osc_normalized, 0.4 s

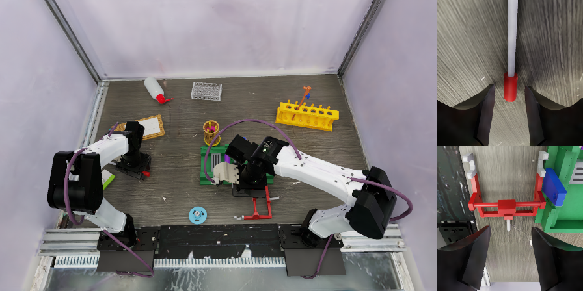R 137 -119 132, 1 21 -98, 100 1 1, 54. L 249 289 20, 7 23 -97, 95 -31 -1, 39. Camera -171 -29 950, 50 2 -87, -1 -100 -3

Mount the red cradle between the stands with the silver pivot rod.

[-0.004, 0.004, 0.003, 0.000, -0.006, -0.001, -0.24, 0.000, 0.000, 0.000, 0.000, 0.000, 0.000, 0.09]
